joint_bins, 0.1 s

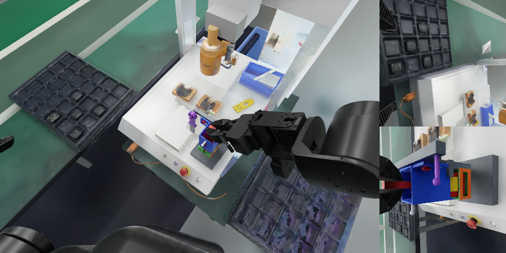R joints 67 -127 -82 -125 74 -44 6, 400 -10 216, 27 64 -72, -92 39 0, 10. L joints 25 34 74 -122 3 50 -96, 262 550 204, 71 -38 -58, -47 -88 1, 94. Camera 160 -9 711, 42 12 -90, 26 -96 0

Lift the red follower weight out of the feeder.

126 128 127 129 125 126 128 0 128 128 128 128 128 128 128 255
